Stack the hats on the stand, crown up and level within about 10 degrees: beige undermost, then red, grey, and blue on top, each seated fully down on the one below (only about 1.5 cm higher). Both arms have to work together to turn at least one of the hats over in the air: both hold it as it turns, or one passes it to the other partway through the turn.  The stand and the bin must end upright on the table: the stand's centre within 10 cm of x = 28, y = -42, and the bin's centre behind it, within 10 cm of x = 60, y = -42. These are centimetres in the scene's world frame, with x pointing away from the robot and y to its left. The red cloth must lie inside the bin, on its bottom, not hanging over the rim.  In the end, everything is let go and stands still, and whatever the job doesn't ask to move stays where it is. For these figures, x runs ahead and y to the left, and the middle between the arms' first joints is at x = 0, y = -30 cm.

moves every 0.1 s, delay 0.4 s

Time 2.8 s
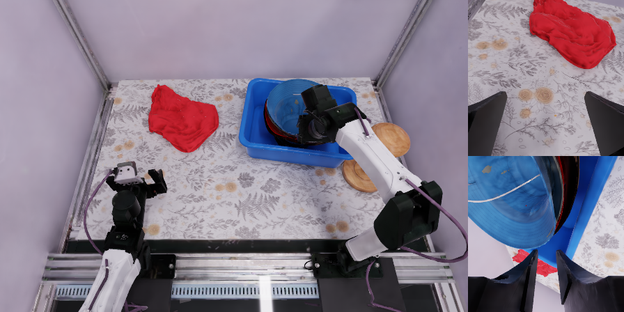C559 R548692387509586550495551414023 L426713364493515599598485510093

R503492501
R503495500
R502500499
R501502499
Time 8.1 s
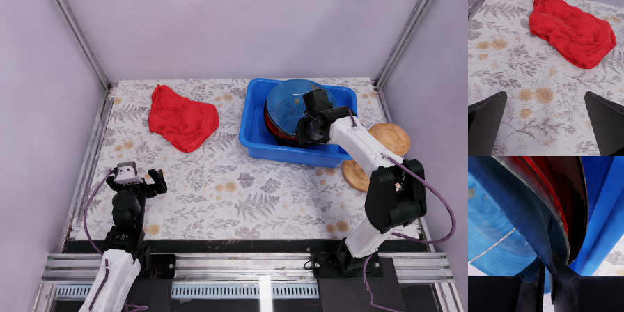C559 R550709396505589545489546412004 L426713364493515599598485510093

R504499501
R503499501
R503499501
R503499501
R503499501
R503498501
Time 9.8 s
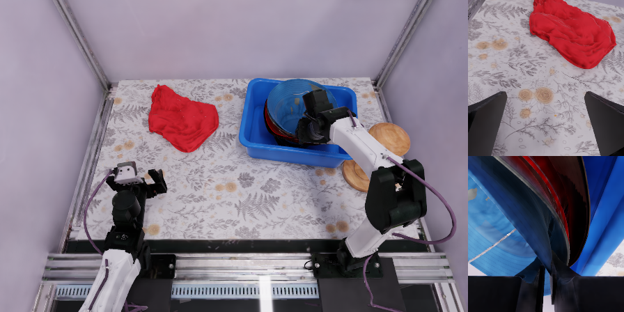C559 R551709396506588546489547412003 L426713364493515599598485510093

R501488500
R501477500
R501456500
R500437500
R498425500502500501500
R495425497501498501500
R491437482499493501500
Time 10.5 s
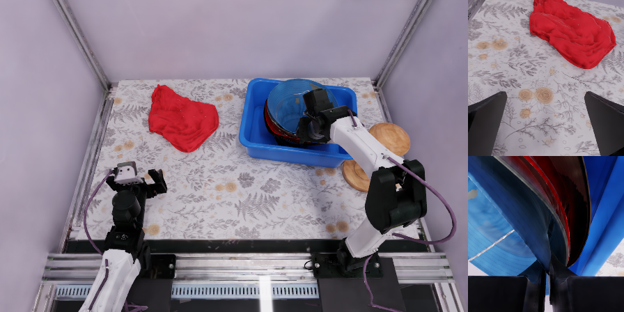C559 R551707396507588546489547412001 L426713364493515599598485510093

R488447470496489501500
R483471456494483501500
R480484448495478501500
R477491446496476502500
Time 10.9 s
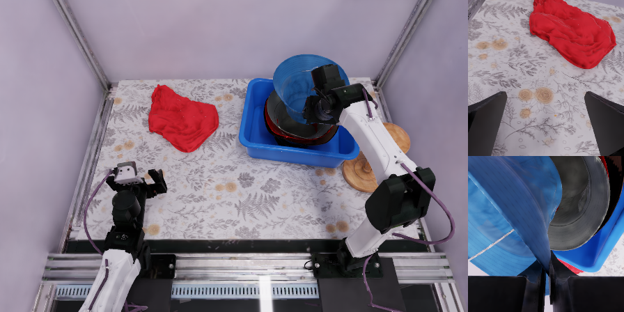C559 R553683399509584553487554417002 L426713364493515599598485510093

R473493444498474504500
R471494446498473504500
R471498451498473504500
R469500451498472505500
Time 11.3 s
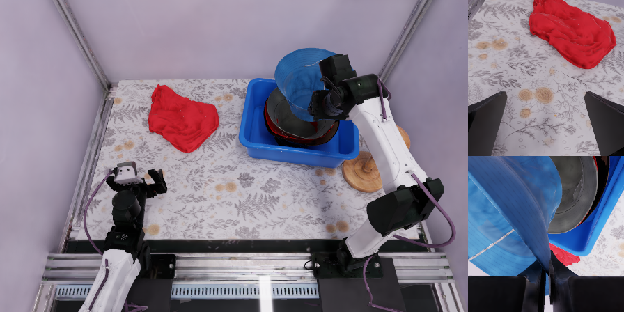C559 R554674390508586551494552415002 L426713364493515599598485510093

R469502450498472505500
R470502453498473505500
R469502453498472505500
R469503452498472505500
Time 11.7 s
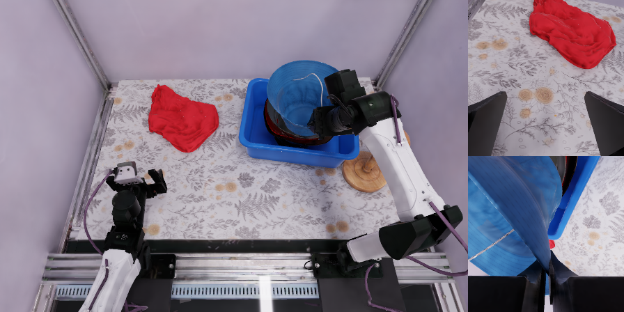C559 R551672376500586551510551415002 L426713364493515599598485510093

R470505457498474505500
R470507455497473505500
R470507454498472505500
R471507459498474505500
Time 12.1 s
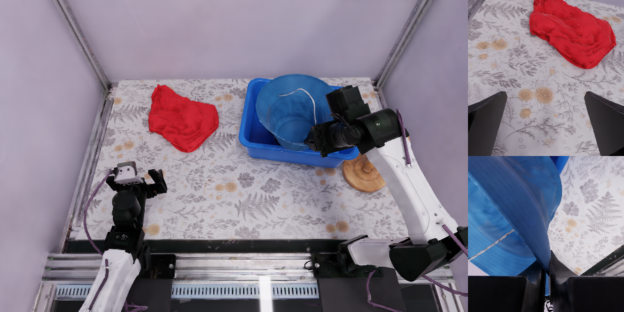C559 R547673363490586550526551418002 L426713364493515599598485510093

R470507456498473505500
R470506455498473506500
R472506459497475506500
R472507458497474506500
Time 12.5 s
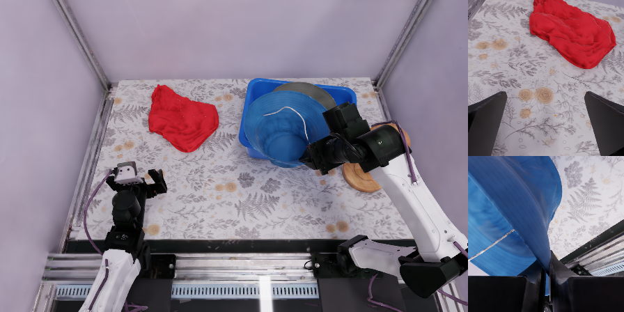C559 R542677351482587546541549423002 L426713364493515599598485510093

R471508457498474506500
R472508459498475505500
R472513460498476506500
R473516465499478507500
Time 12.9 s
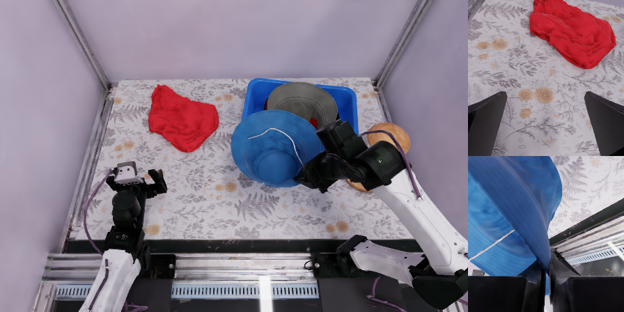C559 R538680340473587541555549432002 L426713364493515599598485510093

R474522466498479507500
R476527472498482507500
R477530480499485508500
R478531485499488508500
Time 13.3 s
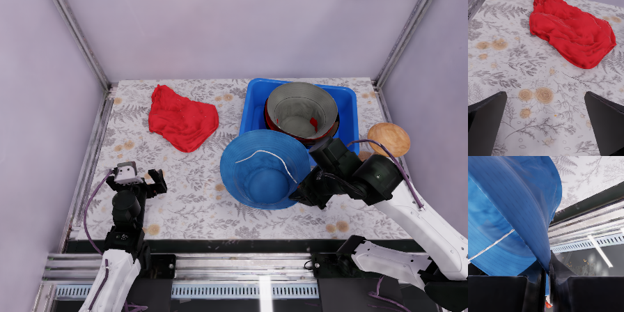C559 R534686329468588534567547443001 L426713364493515599598485510093

R479532489499490509500
R479528493499492510500
R479525495499493510500
R479516495499493510500
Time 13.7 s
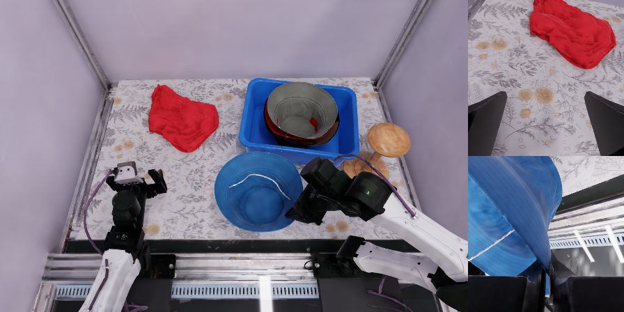C559 R533698322466589529575545451001 L426713364493515599598485510093

R479510496499493510500
R479507495499493510500
R480506494499493509500
R482505493498493509500
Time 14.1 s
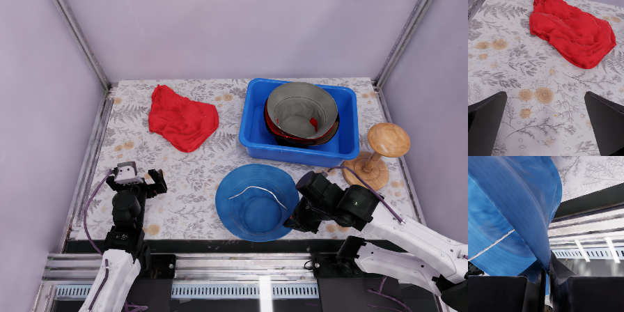C559 R533710321466590528576544452001 L426713364493515599598485510093

R483501492498494508500
R483500492498494508500
R483500492498494508500
R484501492498494508500
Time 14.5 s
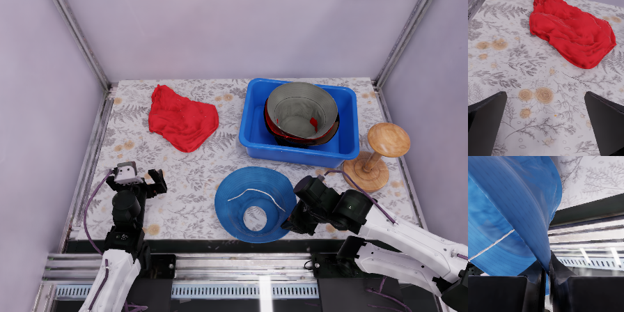C559 R532716321464589529575546453001 L426713364493515599598485510093

R485502491497494507500
R485501491497494507500
R485499491497494506500
R485499491497494506500
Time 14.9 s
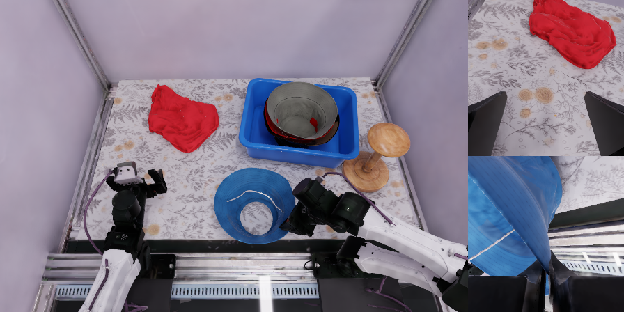C559 R532719321463588529575547454001 L426713364493515599598485510093

R486499491496494506500
R486498491496494505500
R486498491496494505500
R487498491496494505500
